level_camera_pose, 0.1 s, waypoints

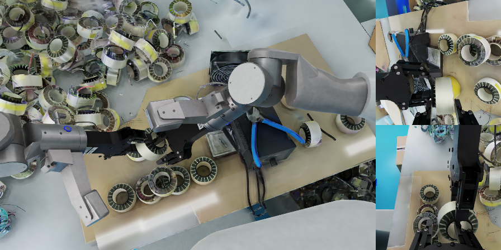R -59 663 206, -67 70 -24, -33 0 94, 37. L -100 648 217, 67 71 22, -67 70 -24, 37. Camera 832, 0 93 37, 100 0 0
R485666301433570476467500594037 L475662304567571522433570476037

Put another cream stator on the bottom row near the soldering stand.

R485666301433571477467500595037 L475662304567571522433571477000
